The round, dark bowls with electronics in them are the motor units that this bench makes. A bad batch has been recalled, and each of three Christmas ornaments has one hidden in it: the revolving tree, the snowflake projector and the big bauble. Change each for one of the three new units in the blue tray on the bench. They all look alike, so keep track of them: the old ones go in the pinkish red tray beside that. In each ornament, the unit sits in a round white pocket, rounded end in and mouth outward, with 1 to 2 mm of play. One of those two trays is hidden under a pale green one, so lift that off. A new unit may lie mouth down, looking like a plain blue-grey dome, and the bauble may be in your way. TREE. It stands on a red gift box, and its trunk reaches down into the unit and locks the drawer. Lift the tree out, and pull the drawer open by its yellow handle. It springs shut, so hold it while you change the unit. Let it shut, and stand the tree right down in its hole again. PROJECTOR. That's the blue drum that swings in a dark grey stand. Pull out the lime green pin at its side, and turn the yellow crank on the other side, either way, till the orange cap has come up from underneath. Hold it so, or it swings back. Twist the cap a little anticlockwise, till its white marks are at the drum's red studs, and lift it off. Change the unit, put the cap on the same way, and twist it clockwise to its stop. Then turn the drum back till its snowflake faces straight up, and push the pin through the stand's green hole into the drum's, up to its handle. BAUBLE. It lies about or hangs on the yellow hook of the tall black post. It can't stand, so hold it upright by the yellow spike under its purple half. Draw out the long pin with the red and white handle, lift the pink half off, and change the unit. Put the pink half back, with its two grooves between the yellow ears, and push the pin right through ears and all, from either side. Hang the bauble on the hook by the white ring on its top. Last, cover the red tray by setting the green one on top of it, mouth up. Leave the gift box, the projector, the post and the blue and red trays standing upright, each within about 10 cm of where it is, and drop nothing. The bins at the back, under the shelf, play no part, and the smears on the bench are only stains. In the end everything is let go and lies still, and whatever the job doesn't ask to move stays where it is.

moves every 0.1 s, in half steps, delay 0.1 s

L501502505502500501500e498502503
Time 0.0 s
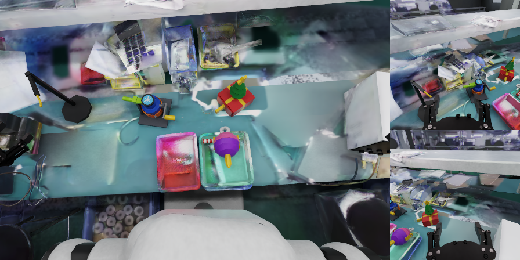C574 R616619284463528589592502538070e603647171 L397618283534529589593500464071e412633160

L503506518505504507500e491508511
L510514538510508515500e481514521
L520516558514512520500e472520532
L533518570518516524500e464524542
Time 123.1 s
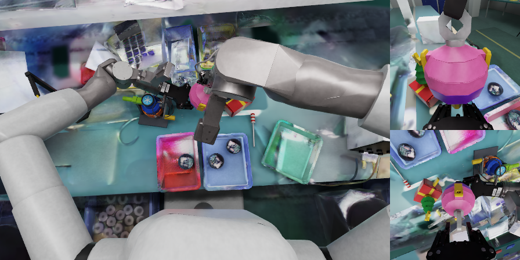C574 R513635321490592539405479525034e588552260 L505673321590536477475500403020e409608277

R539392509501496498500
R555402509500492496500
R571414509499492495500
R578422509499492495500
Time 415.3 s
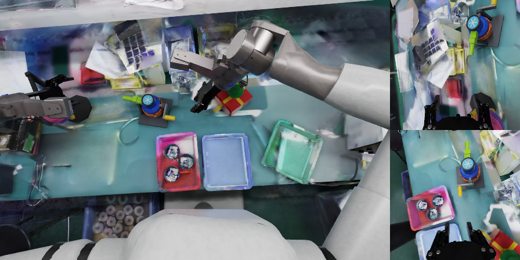C574 R499660314452587489519522596036e598590279 L405651324530575559501562421069e378611203

R510492499500502500500e502474492
R509492501
R507494500
R505494499
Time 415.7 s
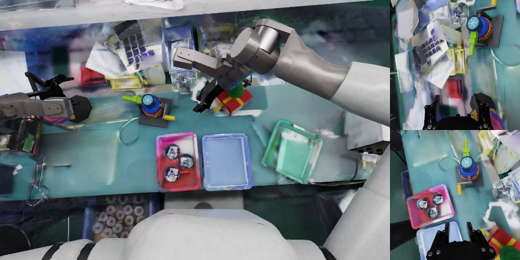C574 R501658314452587490520522595036e599587278 L406651324531575559501562422069e378611203

R505494499
R505496499498500499500e498482496
R505496499e496478495
R506494501
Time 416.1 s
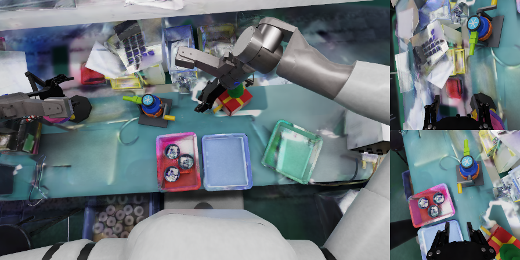C574 R502657314452587489520523595036e599585277 L406651324531574559501562422069e378611203

R504494500
R504496500
R505496499
R505496499500502500500
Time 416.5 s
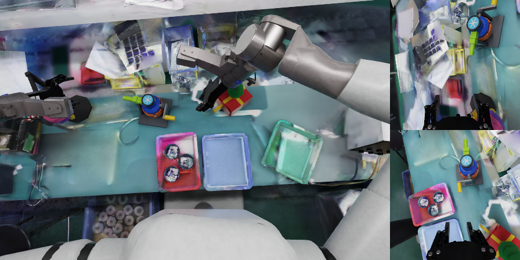C574 R503656314453587489520523595036e600583276 L406651324531574559501562422069e378611203

R505496499e499484495
R503494499e497482494
R503496502
hold
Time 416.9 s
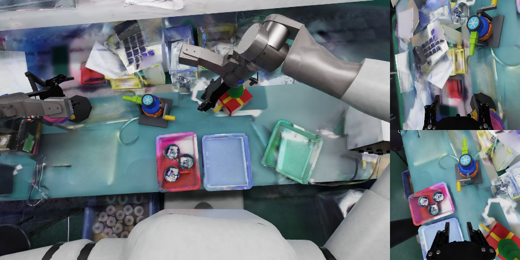C574 R505656314453588490521523595036e600581275 L406651324531574559501562422069e378611203

hold
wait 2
L525520508499502497500e498496511
L578564520493502492500e493484540
L618608515485504489500e492478562
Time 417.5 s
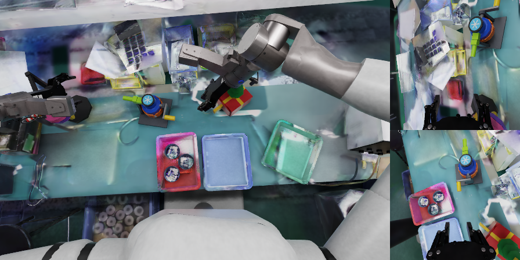C574 R505656314453587490521523595036e600581275 L407652325531574560502563422069e377611204

L599602500483506493500e495482557
L547556490489504498500e498494527
L510518494
hold
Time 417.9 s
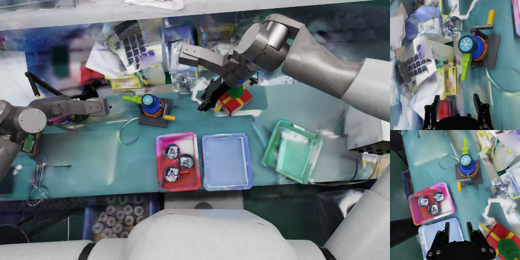C574 R505656314453587490521523595036e600581275 L424668327536576553504556417069e376608213

hold
hold
R509504508e505502499
R539514528501504503500e521512491
R584532554500512504500e546526480
